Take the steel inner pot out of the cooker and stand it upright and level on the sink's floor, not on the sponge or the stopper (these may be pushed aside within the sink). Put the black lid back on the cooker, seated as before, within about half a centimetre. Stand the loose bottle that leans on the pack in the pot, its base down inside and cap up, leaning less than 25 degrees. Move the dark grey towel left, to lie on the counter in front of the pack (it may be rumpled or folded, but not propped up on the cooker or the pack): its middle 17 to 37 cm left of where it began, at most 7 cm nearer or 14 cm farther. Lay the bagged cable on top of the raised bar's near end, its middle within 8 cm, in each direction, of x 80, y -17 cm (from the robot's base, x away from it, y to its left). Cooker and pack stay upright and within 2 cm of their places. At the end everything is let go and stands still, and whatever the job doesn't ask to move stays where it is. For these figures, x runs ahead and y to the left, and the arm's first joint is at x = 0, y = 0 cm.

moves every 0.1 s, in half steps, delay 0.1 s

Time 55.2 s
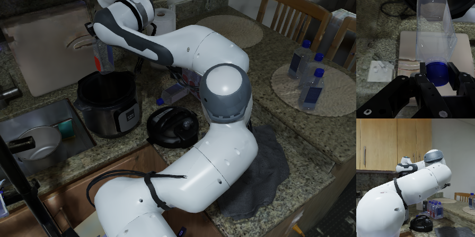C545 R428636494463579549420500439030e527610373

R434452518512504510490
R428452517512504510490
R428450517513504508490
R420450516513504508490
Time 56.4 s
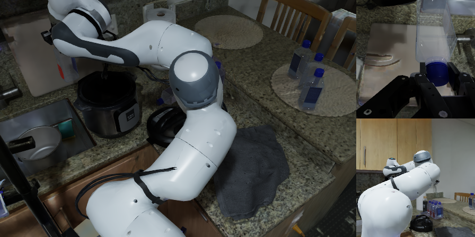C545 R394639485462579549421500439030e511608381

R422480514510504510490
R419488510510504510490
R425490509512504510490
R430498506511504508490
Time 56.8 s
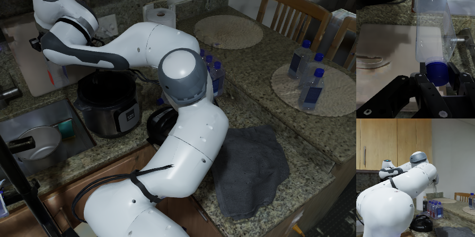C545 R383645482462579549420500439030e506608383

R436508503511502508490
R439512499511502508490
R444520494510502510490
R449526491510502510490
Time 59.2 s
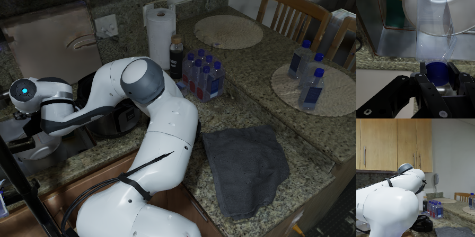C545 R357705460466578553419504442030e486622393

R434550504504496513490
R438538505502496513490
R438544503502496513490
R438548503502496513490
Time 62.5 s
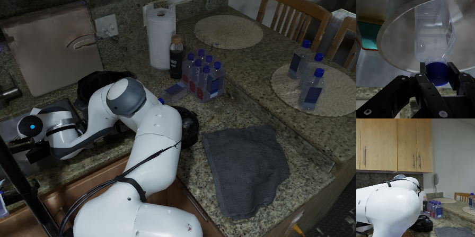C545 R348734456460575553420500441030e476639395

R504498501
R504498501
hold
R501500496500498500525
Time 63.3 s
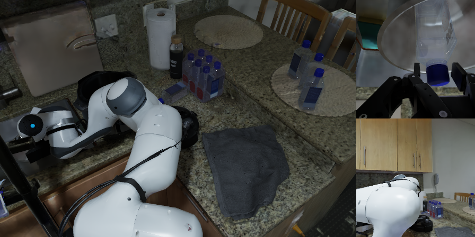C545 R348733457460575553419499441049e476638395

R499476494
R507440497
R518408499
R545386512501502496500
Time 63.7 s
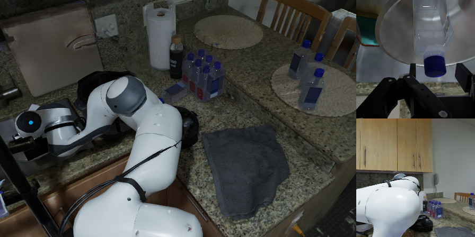C545 R347728457459574553419498441055e476636395

R569374523503504494500
R592376531503506494500
R604380533501508492500
R608384534501508492500
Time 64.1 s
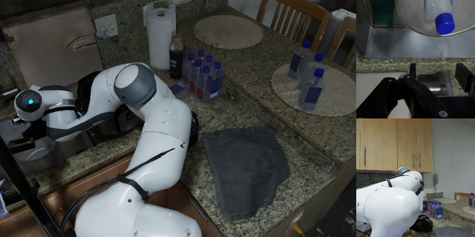C545 R353708463459573554418497443055e484624393

R608384534501508492500
R608392530499510492500
R611398526497512491500
R618412519494518491500
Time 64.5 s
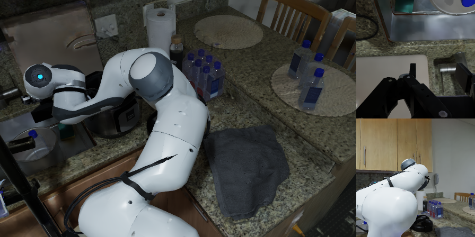C545 R367690470462574556415496447055e495613389

R625422515492522490500
R623442508490526490500
R620456501488526490500
R606468497488524490500
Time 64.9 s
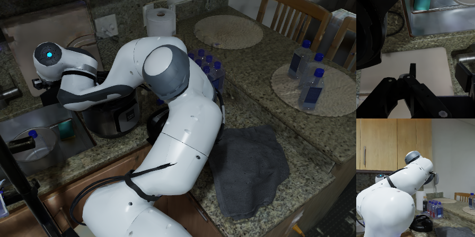C545 R385677473469577556409494458055e504603381

R605476493487526492500e537452452
R607480493485528491500e535456452
R609482491485530491500
R614482490485534491500
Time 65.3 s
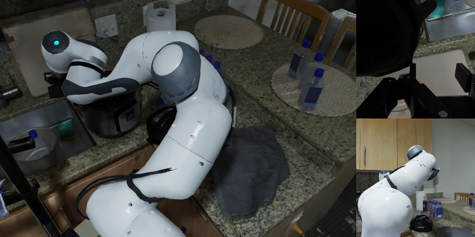C545 R397674473476581553405493469055e509599376

R614484488485534493500
R614484486483536493500
R616486487483536495500
R616484489483538495500
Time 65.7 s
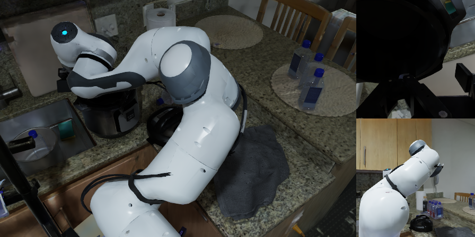C545 R414673472487587547401493487055e514594370

R614482488485536495500
R612482488485536495500
R612482488483536495500
R610482487483536495500
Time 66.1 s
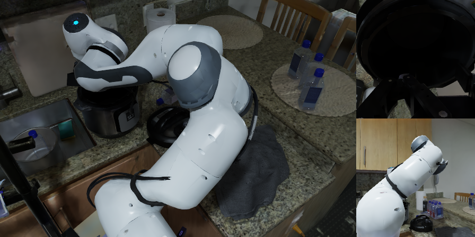C545 R427672471494591542400493502055e518592365

R612484488483536495500
R611486492484536497500
R611486494484536497500
R611490496484536499500
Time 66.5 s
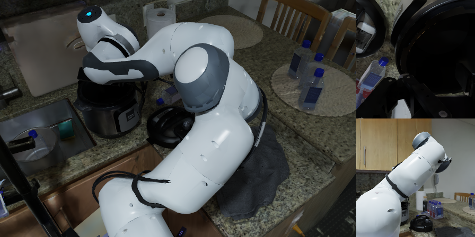C545 R444673469502595532403495522055e522590360

R610492498484536499500
R610492500484536501500
R579490502488526500500
R579496504487526502500
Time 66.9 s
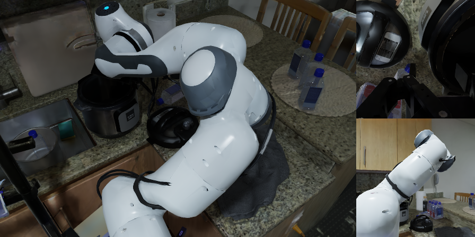C545 R457674468506597524407496536055e524590357

R582504505485526503500
R597512505483530505500
R580508506487524504500
R580512506487524506500
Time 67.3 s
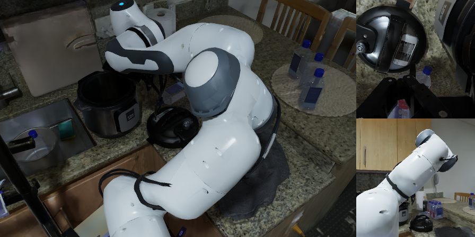C545 R468675468507598517412498547055e526590356

R580518504486526508500
R584524505484528511500
R574522505486524512500
R566522506488522512500
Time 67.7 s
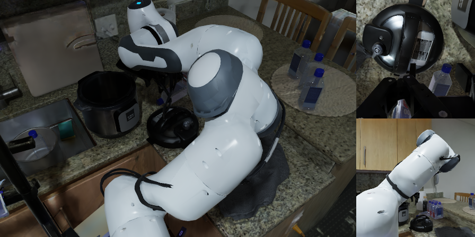C545 R481679468507599510419499559055e528591355

R556520504488518510500
R548518503488516510500
R542516504488514510500
R536514502490512508500
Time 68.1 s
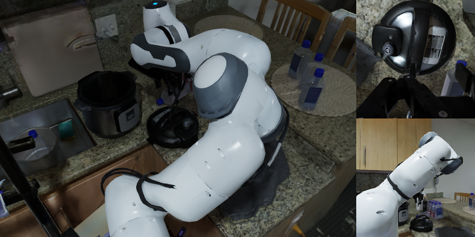C545 R488681469505600506424500565055e530593355

R530512503492510509500
R520510502493508507500
R518510499493508507500
R520510500493508507500
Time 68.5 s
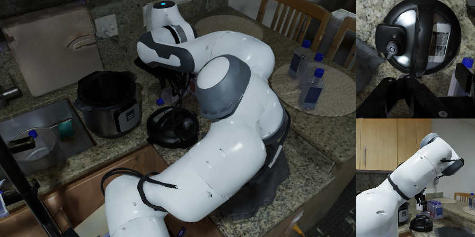C545 R491683469503600504427499568055e532595356

R522510500493508507500
R524510500493508507500
R518510499493506505500
R513508498493504505500
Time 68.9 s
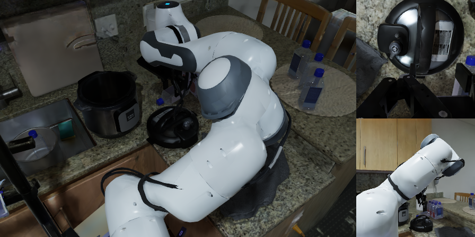C545 R494683469502600503429500570055e532595356

R509506497495502505500
R506506499495502505500
R506506499495502505500
R506506499495502505500
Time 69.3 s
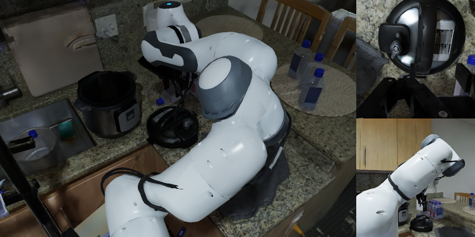C545 R494684469502600502430500571055e533596356

R504504501495502503500
hold
R496500501
R494498501
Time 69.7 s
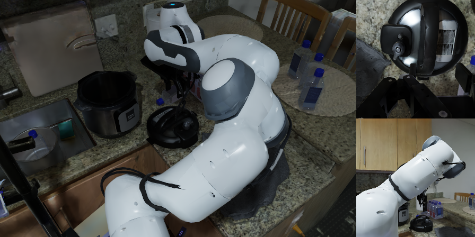C545 R496685469500600500431500572055e534598356

R496496501
R500496500
R502496500
R504498499
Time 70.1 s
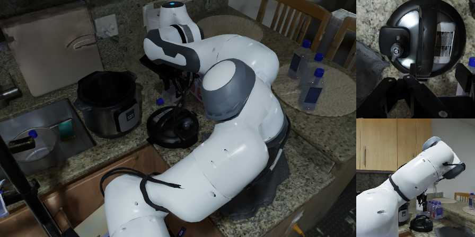C545 R494684469499600499430500572055e534598357

R504500499e507504497
R504500499e507504497
R504500501
R506502501
R504502501
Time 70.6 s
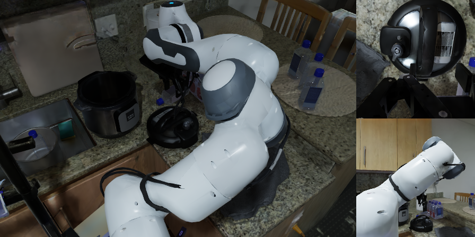C545 R494684469500600499430501571055e534598357

R504502501
hold
hold
hold
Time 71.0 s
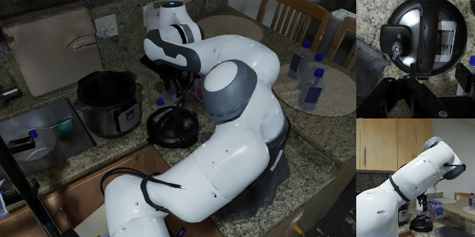C545 R495684469500600500430500572055e534599357

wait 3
R498512498
R498524500
R498554500
R498582502500502500500
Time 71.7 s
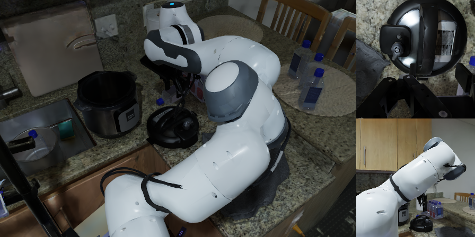C545 R495685469500600500430501572055e535600357

R495582503
R490592508
R490588510
R492584511
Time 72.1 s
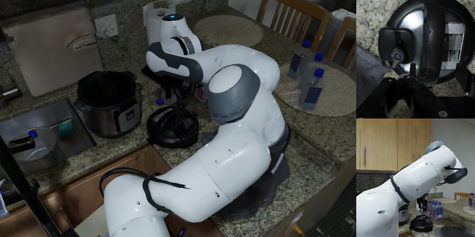C545 R496696468501600498431502572055e536604359

R492568511
R494558511
R494548509
R496542509
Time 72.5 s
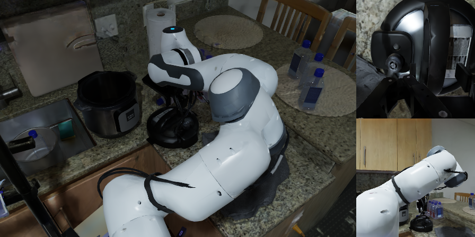C545 R495706468500600498431501572055e537608361

R496538509
R496534509
R497532508
R497530508
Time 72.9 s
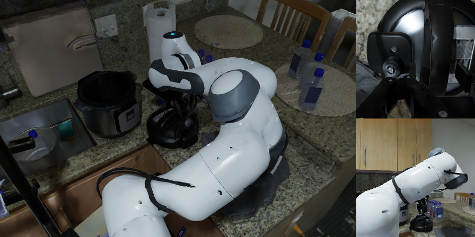C545 R495710469500600498431501572055e538610362

R497530508
R497528508
R497524508
R497518508
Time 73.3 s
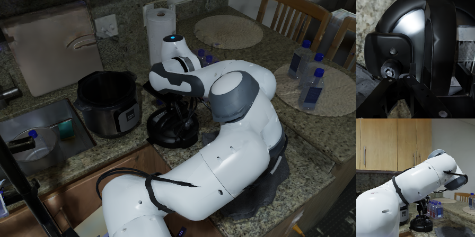C545 R495713468500600498431501572055e538611363

R496512509
R496510509
R496510509
R499508506
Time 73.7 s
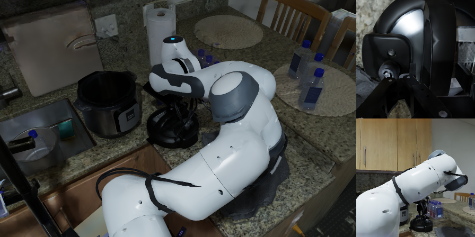C545 R494714469499600499431500572055e538612363

R501504504
R506498503
R506496501
R508494501
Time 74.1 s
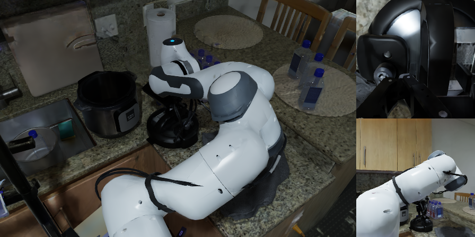C545 R494716469499600500431500572055e538612364

R506494501
R506496501
R502498498
hold
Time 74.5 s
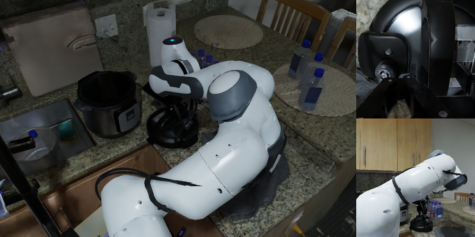C545 R495715470500600500431500572055e537611364

hold
hold
hold
hold
R498500498500502502460
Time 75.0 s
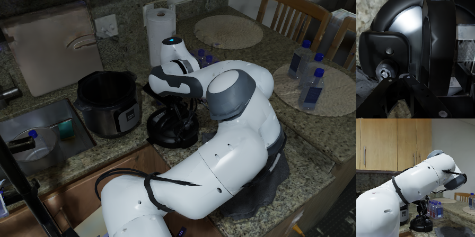C545 R495715470501600500431501572055e537611364

R498500498500502502460
R498500498500502502460
R498500498500500502460
R498500498500500502465
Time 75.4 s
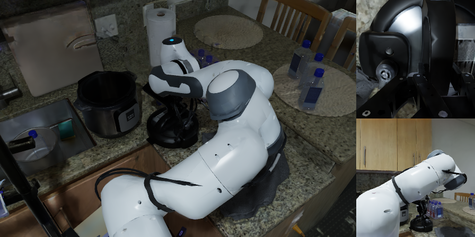C545 R495715470501600500431501573032e537611364

R498500500500500502470
R498500500500500502470
R498500500500500502470
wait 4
R498484500
R498468500
R498424500
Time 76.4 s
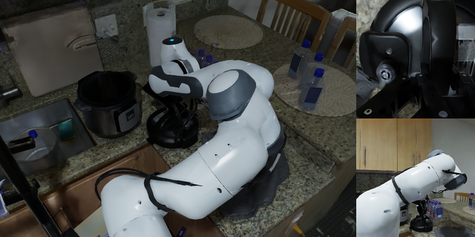C545 R495715469500600500432500573029e537610363

R500380500
R502336502
R510356500501496494490
R514346499502496490490
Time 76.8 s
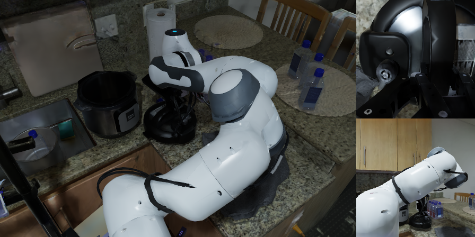C545 R493704470496600500433497574029e537608361

R514342499500496490490
R513326498499496492490
R514358501499496492490
R514352503499496492490
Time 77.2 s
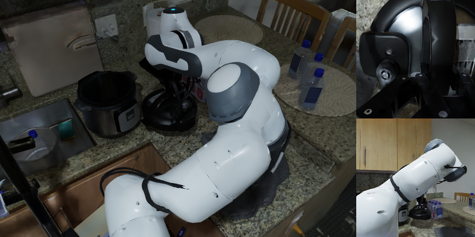C545 R492686469496600500433498574029e535601357

R512348502499498492490
R495346505499504494490
R478344508501510494490
R457370513501516494490
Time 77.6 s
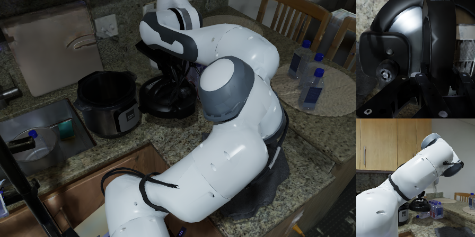C545 R491670470497600500433498575029e531595356

R438396515499524492490
R441420514499524492490
R434440515499526494490
R436452519499530494490
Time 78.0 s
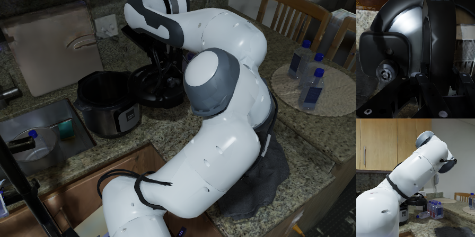C545 R480659471497600500440498580029e525591358

R433460520499532494490
R454462520499526494490
R449460521499528494490
R445458521499530494490
